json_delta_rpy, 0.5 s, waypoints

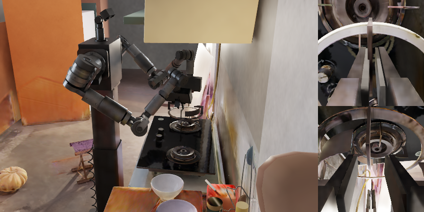R 467 -34 320, 14 55 -82, -97 24 0, 21. L 510 156 298, -1 1 -100, 98 -21 -1, 4. Camera 517 -1776 960, -10 93 -34, 99 10 0

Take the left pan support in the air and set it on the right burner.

{"right": {"position": {"x": -3.7, "y": 1.7, "z": -6.0}, "rotation": {"roll": -0.4, "pitch": 0.1, "yaw": 0.4}, "grip": 0.23}, "left": {"position": {"x": -4.2, "y": -17.6, "z": 22.1}, "rotation": {"roll": 0.1, "pitch": -0.1, "yaw": -0.5}, "grip": 0.00}}
